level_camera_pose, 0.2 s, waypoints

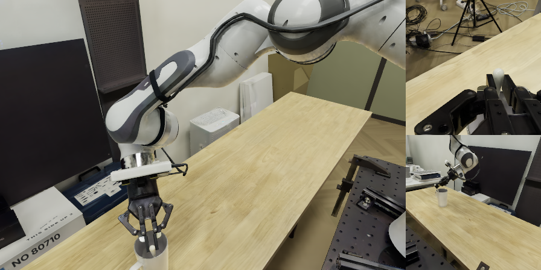R -119 545 398, 24 59 -77, -96 3 -28, 13. Camera 707, 0 52 85, 100 0 0
R470636349524559423404503472013

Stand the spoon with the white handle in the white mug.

R470637349523559423404500472000
